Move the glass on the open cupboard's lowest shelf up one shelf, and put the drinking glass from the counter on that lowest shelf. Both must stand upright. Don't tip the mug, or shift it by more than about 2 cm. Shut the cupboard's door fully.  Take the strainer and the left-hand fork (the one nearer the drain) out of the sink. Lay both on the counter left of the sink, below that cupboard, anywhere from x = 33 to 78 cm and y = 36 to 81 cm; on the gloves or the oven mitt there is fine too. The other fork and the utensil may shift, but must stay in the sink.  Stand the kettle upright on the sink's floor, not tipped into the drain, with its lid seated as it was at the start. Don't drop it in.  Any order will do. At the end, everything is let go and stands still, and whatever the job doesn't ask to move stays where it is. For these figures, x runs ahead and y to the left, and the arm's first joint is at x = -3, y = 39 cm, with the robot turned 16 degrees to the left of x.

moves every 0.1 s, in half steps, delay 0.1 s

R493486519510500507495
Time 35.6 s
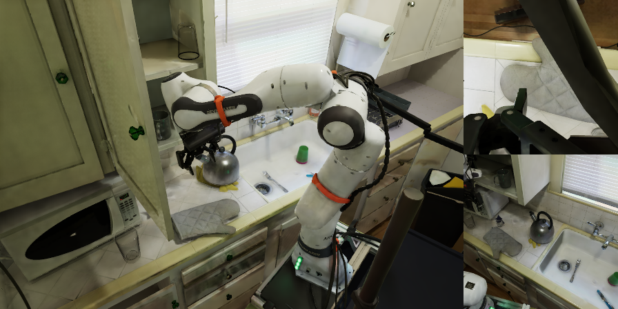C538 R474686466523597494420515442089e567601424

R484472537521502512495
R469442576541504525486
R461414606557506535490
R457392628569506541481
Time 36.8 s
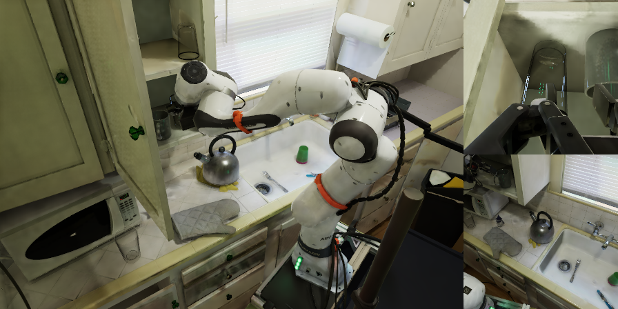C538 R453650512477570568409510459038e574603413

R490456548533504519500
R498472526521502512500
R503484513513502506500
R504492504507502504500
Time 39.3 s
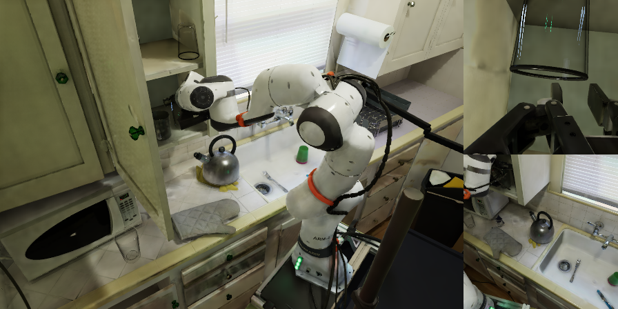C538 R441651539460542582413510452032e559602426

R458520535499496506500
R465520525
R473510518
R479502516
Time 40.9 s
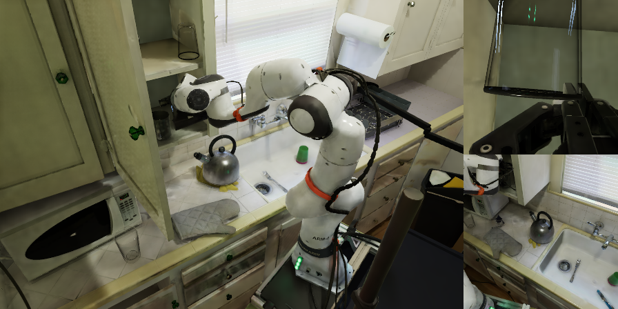C538 R435654544458541581413507451008e556602434

R578472382
R599474362
R615474354
R622474353506502501492
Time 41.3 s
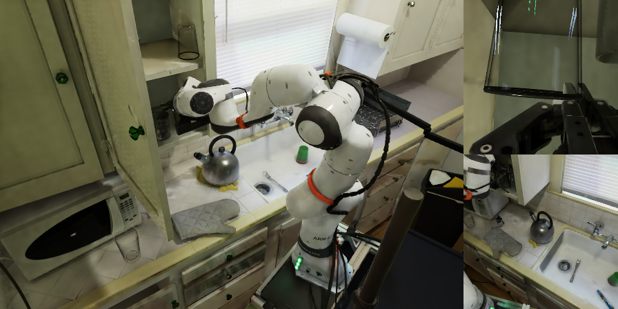C538 R441654529458543580414507450008e562603420

R618458360
R610442367
R584396399504498502492
R559360426504496502492
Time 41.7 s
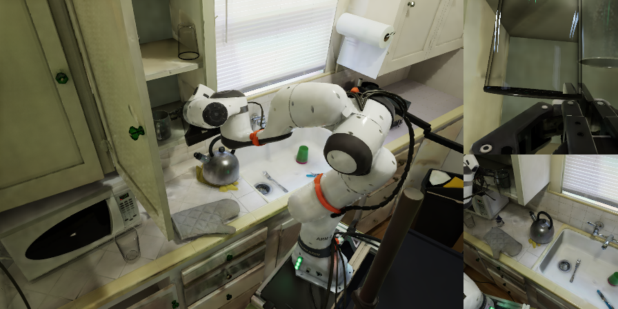C538 R450650512458542580414508450008e574605404

R532332453501492503492
R513320469499490502492
R497314479497488501492
R487314480497488501492
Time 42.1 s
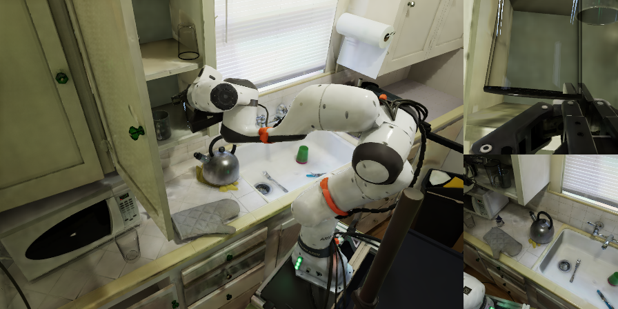C538 R454628505456540580414508449008e586608401

R480314481496488498492
R473318482496486498492
R470326485496486498492
R469332487496486500492
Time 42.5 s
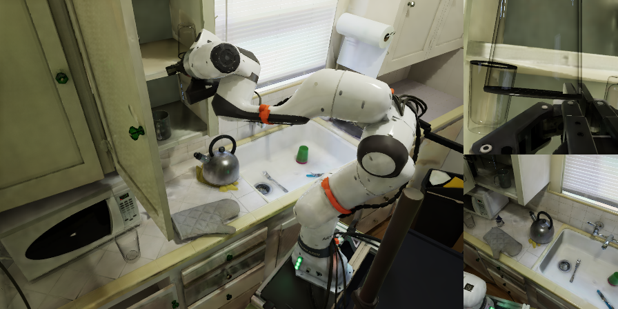C538 R452598501453539579417509446008e588606406

R470354492494486499492
R474372494494486499492
R478402496495488497492
R483424498496490498492
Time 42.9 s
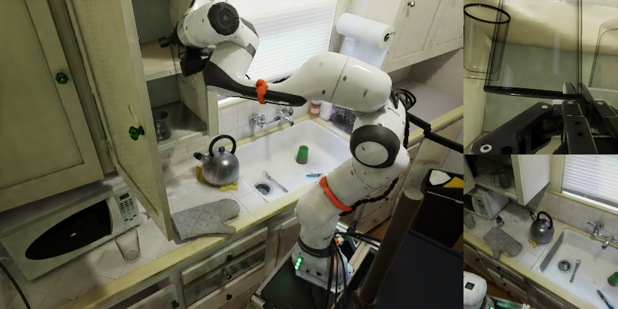C538 R450581499450539577418508443008e584604411

R487452498496490498492
R492470498496492500492
R496482498496492500492
R500486496496492500492
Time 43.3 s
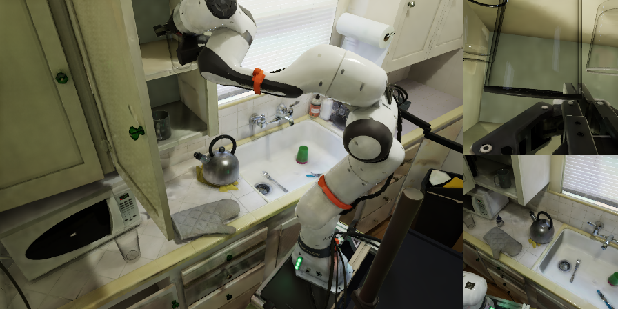C538 R448575500450540577419509442008e581603414

R503486495498492499492
R503486495498492499492
R504488496498494499492
R505492498
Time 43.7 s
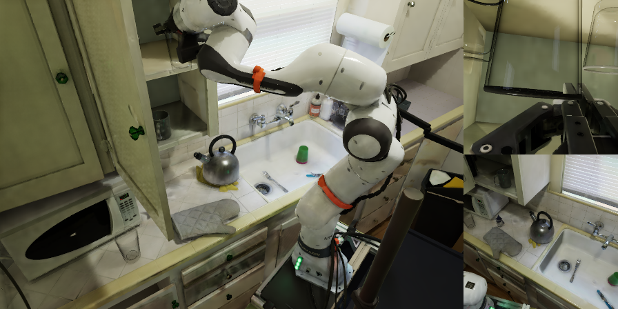C538 R447574499448540575420508441008e581603415

R503496499
hold
hold
hold
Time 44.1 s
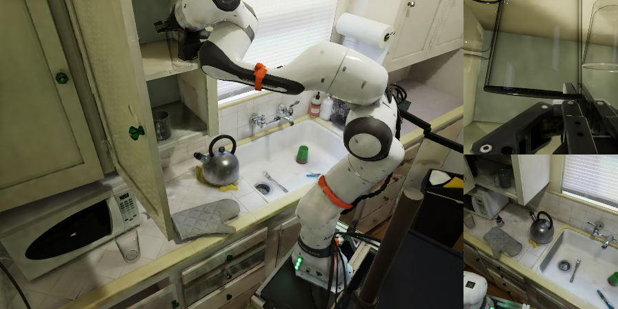C538 R448573499447541574421508439008e581603416

hold
R488504521
R476504539
R455506574
R435502600
R421498619
R412494628
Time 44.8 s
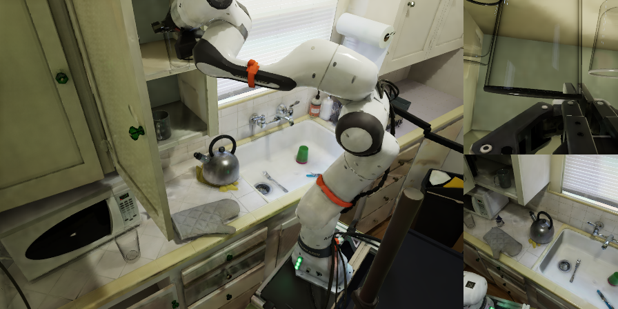C538 R444576507448543574421508440008e576602420

R415490623504500504492
R421486615506500505492
R436488589507500504492
R453492568509498504492
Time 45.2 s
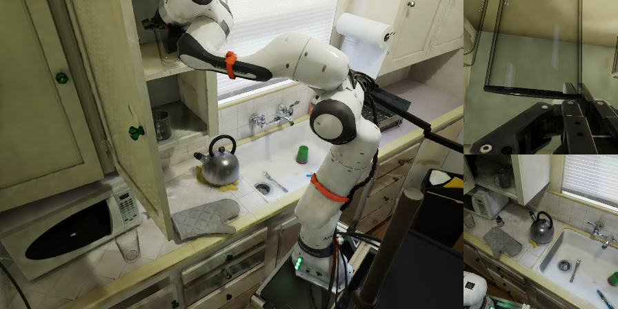C538 R433578523449544573421508440008e565601430

R471498541509500504492
R486504524509500504492
R495502515507500504492
R499502511507502504492
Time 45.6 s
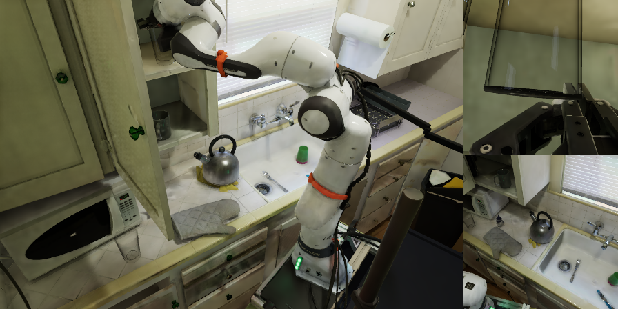C538 R428579528448544573421508439008e559602434

R501502512505502503492
R501502512505502503492
R501502512505502503526
R501502512505502503526
R500502509505502503525
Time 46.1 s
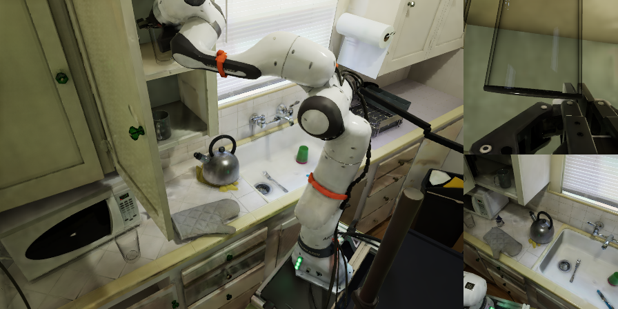C538 R428579529447542574421509439019e559602434

R500508504503502504515
R500510500501502503506
R500508496
R503504495
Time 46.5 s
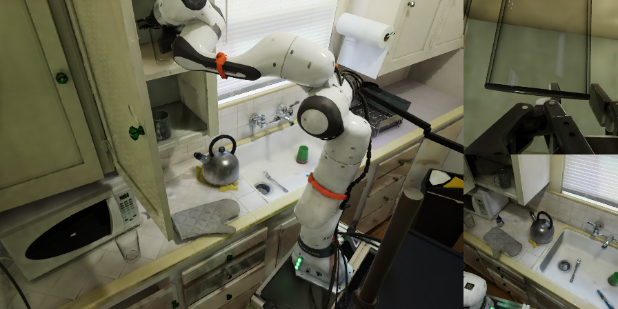C538 R428580531447540575421509440035e559602434

R503498495
R506498496
R506498496
R505498498
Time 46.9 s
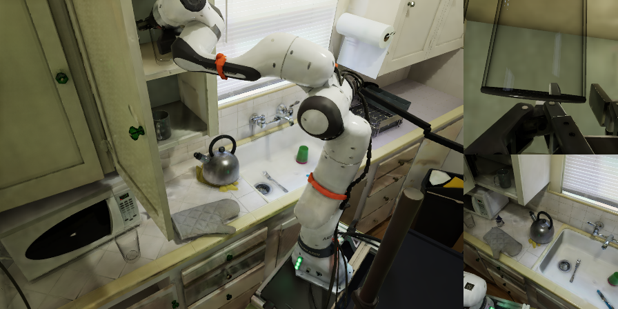C538 R427580530447540575421508440035e559602434

R505500498
hold
hold
R507482490
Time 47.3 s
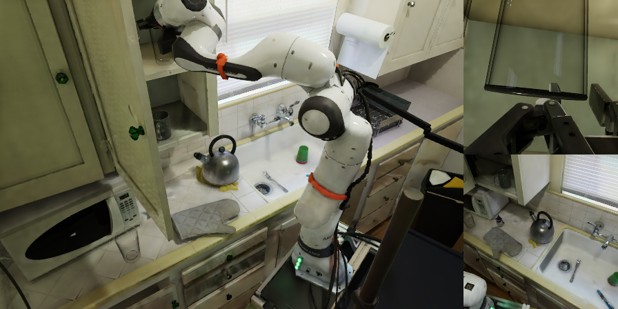C538 R428579530447540575421508440035e560602434

R514462480
R527446460
R539436443
R558444410
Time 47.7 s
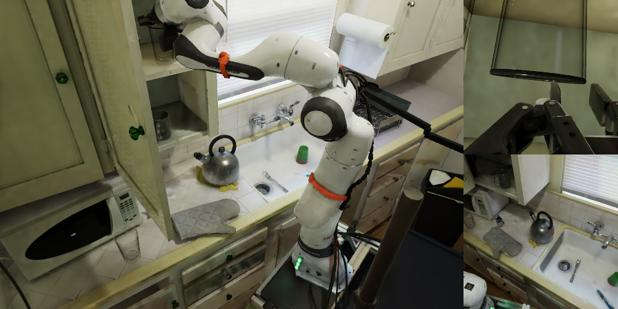C538 R430575527447539576420508440035e562601432

R572456382496498496500
R573472375494498495500
R574488378493496496500
R560502405493496496500
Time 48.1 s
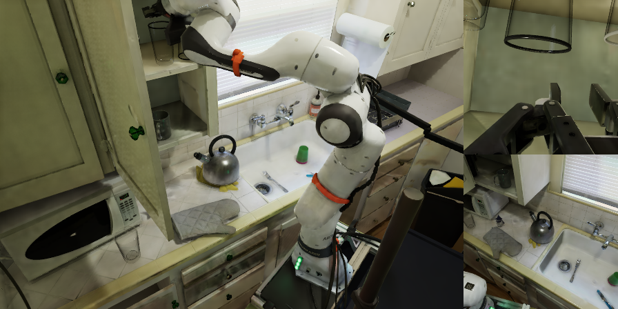C538 R440565510448537577420509441035e570601423

R545510431491498496500
R526516461491498496500
R510516480490498497500
R500516491489496499500
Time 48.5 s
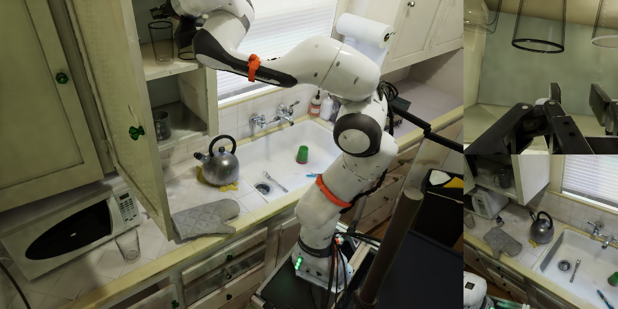C538 R446564502448537577420510441035e576602418

R496514496489496499500
R496510496491496500500
R498508495491496500500
R497504496494498499500
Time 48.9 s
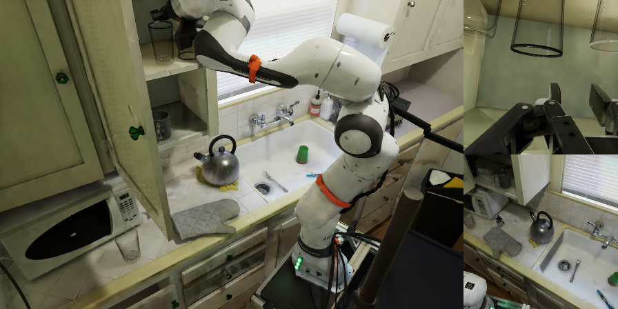C538 R446565502448539576420509441035e577602417

hold
hold
R498496499
R497494501
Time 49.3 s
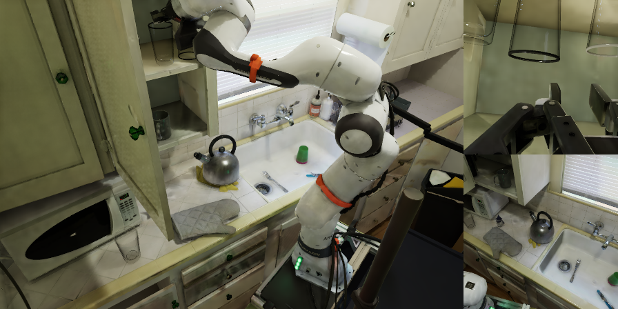C538 R446567501448541575420508440035e577602418

R497494501
R496496503
R496498503
R496500503
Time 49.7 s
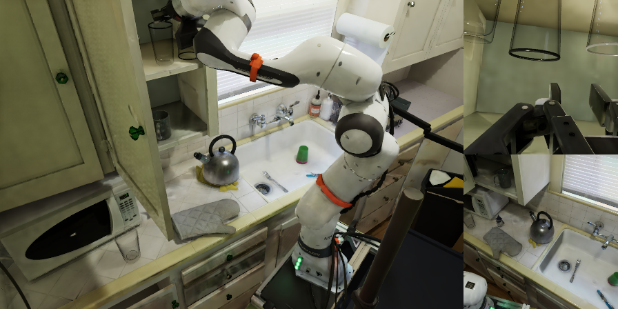C538 R447566501448541575420508440035e577602418

R496500503
hold
hold
hold
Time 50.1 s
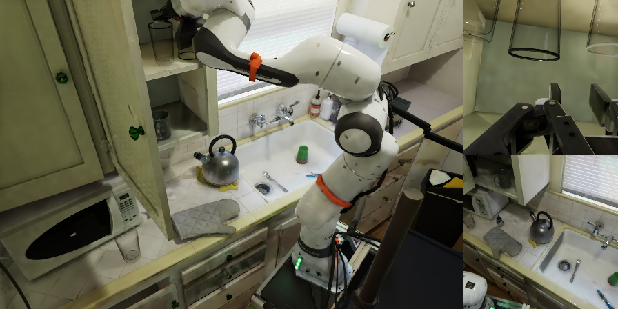C538 R446566501448541575420508440035e577602418

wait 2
R501526498501502498500
R502550496503504495500
R504602493507508490500
R508644488511514487500
R515672483516518486500
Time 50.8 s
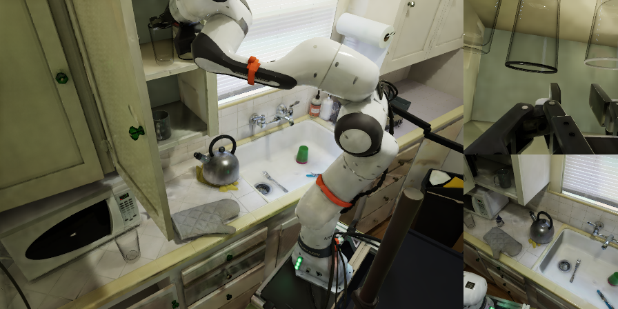C538 R445573501450544575421512440035e577602417

R520686481520520487500
R523690480521518488500
R525692481525514490500
R524690478527508491500
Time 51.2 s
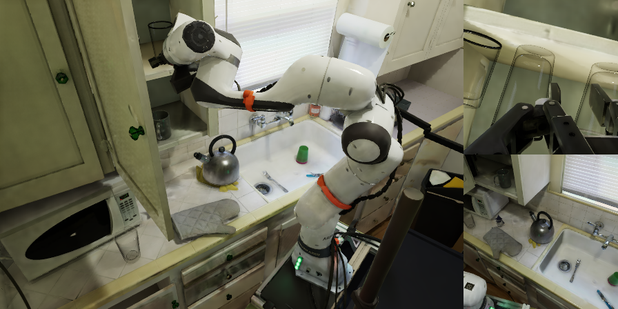C538 R444600499460544580418523447035e579603412

R522690478526502493500
R520688474526498493500
R517686470524496492500
R512684466521490495500
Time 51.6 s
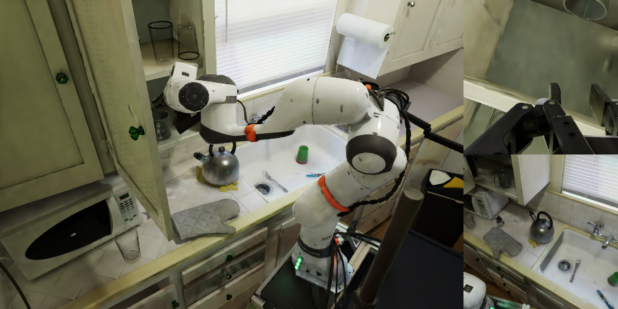C538 R444628495464539585420533450035e580605406

R506684461518484495500
R501682458513478497500
R498684454511476496500
R492684449504472497500
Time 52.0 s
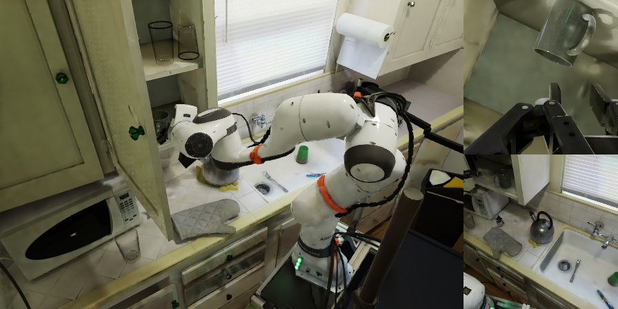C538 R442654489459535584426541447035e577606402

R485686444495470497500
R475688438485468499500
R468690433480466499500
R461690425469464500500
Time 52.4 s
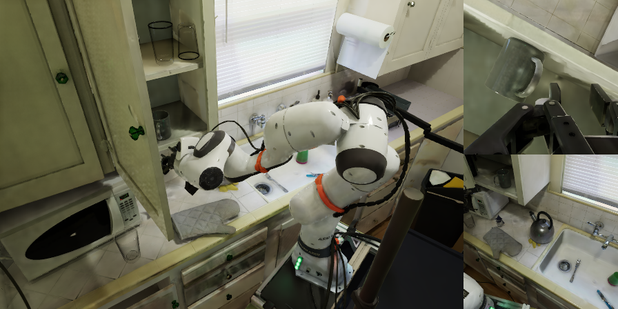C538 R438682479446536576436542436035e570605404

R456690418460464500500
R449686410451464500500
R440682401445464499500
R432670393437468500500
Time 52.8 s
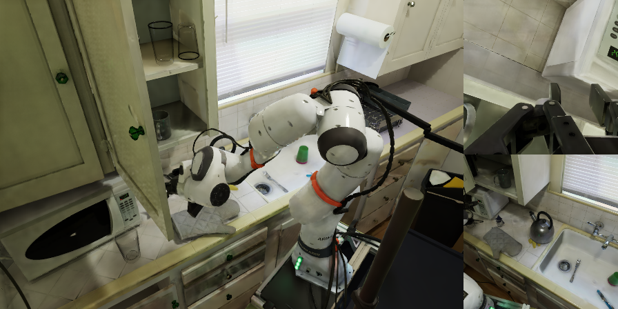C538 R432703469435545562447532422035e560603415

R429662387433470500500
R433642391435474501500
R440624399441476502500
R457596416451482500500
